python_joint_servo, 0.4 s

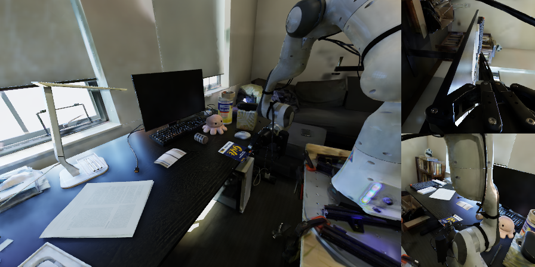R joints -44 48 -4 -126 63 93 -87, 365 -73 60, 33 93 -15, 1 15 99, 2. Camera 215 531 452, 50 -75 -44, -84 -54 -5
arm.servo_j([-0.773, 0.832, -0.064, -2.202, 1.094, 1.617, -1.520])
arm.gripper.move(0.002)

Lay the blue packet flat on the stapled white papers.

arm.servo_j([-0.597, 0.337, -0.069, -2.547, 1.194, 1.880, -1.365])
arm.gripper.move(0.000)
